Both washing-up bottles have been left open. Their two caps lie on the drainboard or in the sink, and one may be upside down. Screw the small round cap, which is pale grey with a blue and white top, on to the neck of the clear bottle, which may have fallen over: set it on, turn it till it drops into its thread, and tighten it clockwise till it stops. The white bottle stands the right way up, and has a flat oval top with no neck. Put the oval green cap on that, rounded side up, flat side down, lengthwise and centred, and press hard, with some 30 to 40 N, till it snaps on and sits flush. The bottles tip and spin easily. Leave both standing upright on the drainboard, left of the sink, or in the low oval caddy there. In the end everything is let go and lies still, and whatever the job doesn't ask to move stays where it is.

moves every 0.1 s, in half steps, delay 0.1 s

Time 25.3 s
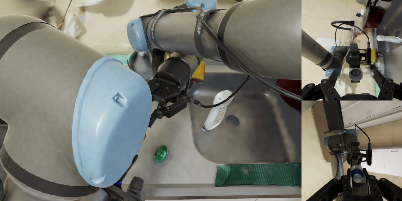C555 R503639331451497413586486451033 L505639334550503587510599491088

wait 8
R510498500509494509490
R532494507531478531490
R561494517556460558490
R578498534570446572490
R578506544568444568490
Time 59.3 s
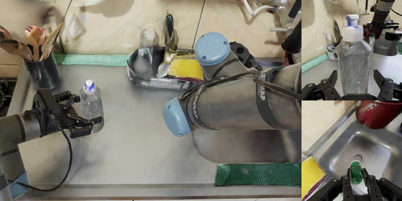C555 R571683388541586530559500419032 L472685371580530553555502416087

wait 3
R502506498
R502506498
R502506498
R500506498
R500506498
R499504496
R499504496
R499498496
R499492496
R499488496
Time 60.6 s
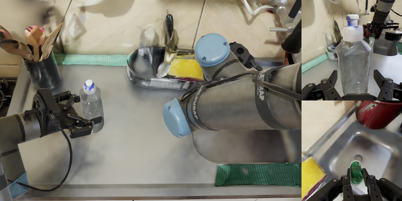C555 R572684388541586530558501419032 L472685371580530553555502416087

R500486500
R498488502
R499492504
R498496502
R498496502
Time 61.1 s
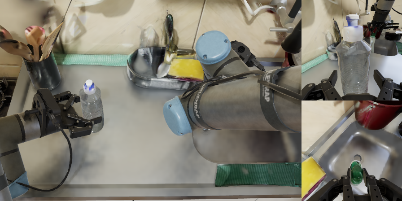C555 R572682387541586529558500419032 L472685371580530553555502416087

R498496502
R500496502
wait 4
R498488500502498500490
R496476501500494500490
R496466499500492498490
R498468498500492498490
R498468498500492500490
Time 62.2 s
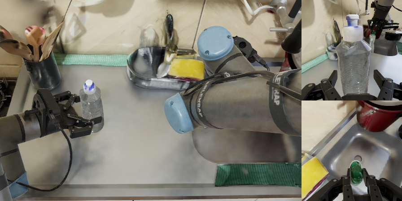C555 R571677387540586531561500421032 L472685371580530553555502416087

R498468498500492500490
R497472496498492500490
R498470498500492500490
R498470498500492500490
R498466498500492500490
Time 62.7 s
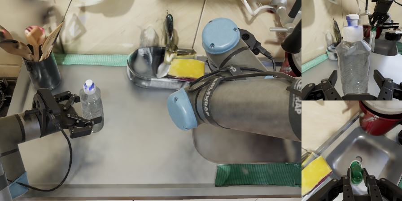C555 R570670387538586534566500425032 L472685371580530553555502416087

R497468496500492498490
R496468499500492500490
R496468499500492500490
R498470498500492500490
R496470499500490500490
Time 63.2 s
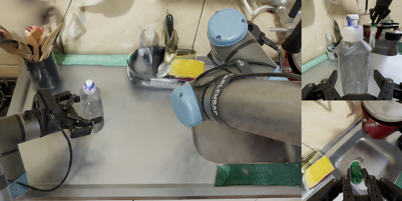C555 R570664387536586536570500429032 L472685371580530553555502416087

R491470497500490500490
R489470496500490500490
R489468496500490500490
R489468496500490500490
R489472498498492500490
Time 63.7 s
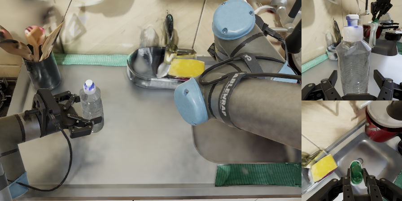C555 R568657386533586539575501434032 L472685371580530553555502416087

R483480495500492498490
R476486492500490498490
R470488489500488500490
R470490489498490500490
R470492489500490500490
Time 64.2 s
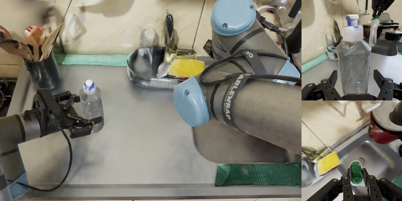C555 R563651385530586541580500440032 L472685371580530553555502416087

R476494490500492498490
R476496490500492500490
R474500488498492500490
R468502487500492500490
R470504487500492500490
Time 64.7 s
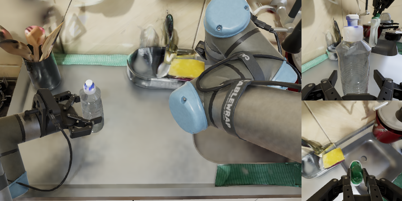C555 R557650383527586543584500446032 L472685371580530553555502416087

R470504489500492498490
R470502489500492500490
R468504487500492498490
R480504491
R480504491500494500490
